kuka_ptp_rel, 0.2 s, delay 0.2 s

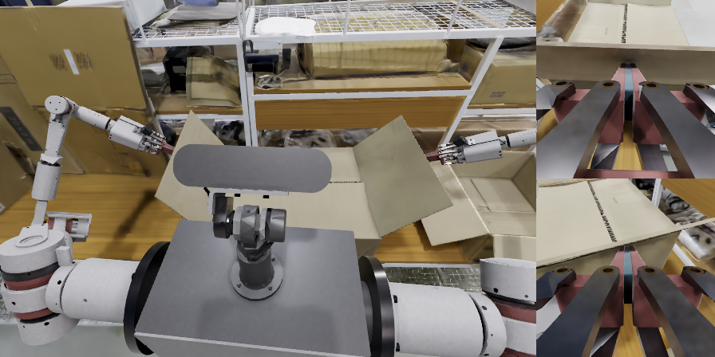R joints -53 21 72 -83 125 88 -67, 595 -439 399, 22 82 -52, 97 -26 -1, 0. L joints 28 50 -72 -88 -107 99 39, 540 335 428, 8 -84 -53, -100 -9 1, 0. Torso joints 631. Base. Head 0 47. Camera -113 -43 981, 71 10 -70, 10 -99 -3

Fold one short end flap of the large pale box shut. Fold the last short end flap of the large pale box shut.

R: PTP_REL {A1 0.97, A2 0.37, A3 -0.11, A4 -1.20, A5 -0.40, A6 -0.31, A7 1.73}
L: PTP_REL {A1 -0.72, A2 0.80, A3 0.65, A4 -0.71, A5 0.37, A6 -0.65, A7 -1.38}
